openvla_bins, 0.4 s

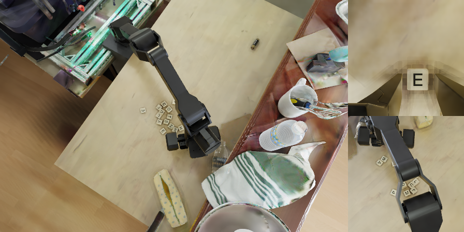R 69 114 887, 5 53 85, -99 15 -4, 28. Camera 905, 1 -25 -97

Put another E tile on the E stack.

128 128 129 127 128 128 36
